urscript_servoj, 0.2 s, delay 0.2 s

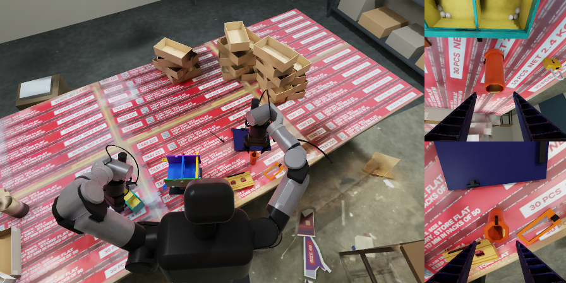R joints -108 -64 88 -65 -112 94 -55, 445 -273 117, -1 0 -100, -15 -99 0, 63. L joints 2 151 -10 -124 127 67 113, 181 426 110, -30 28 -91, -68 -74 0, 58. Camera -200 -37 1220, 55 -1 -83, -6 -100 -3
servoj([-1.8894, -1.1161, 1.5375, -1.1367, -1.9625, 1.6437, -0.9607]) # right
rq_move(100) # right
servoj([0.0436, 2.6314, -0.1832, -2.1622, 2.2180, 1.1758, 1.9773]) # left
rq_move(113) # left

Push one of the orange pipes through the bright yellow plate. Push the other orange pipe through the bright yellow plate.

servoj([-1.8580, -1.1260, 1.5448, -1.1747, -1.9510, 1.5950, -0.9439]) # right
rq_move(103) # right
servoj([0.0890, 2.6245, -0.1918, -2.1797, 2.1836, 1.1255, 1.9385]) # left
rq_move(111) # left
